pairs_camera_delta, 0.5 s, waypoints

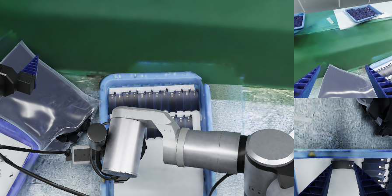R -68 143 1134, -17 25 95, -6 -97 24, 51. L -270 -95 943, 28 -63 73, 94 32 -9, 103. Camera 1156, 0 -25 -97

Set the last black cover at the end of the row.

R: position x=+16 y=-9 z=-16 rotation rx=-0.1 ry=-0.5 rz=-0.4 grip=-6
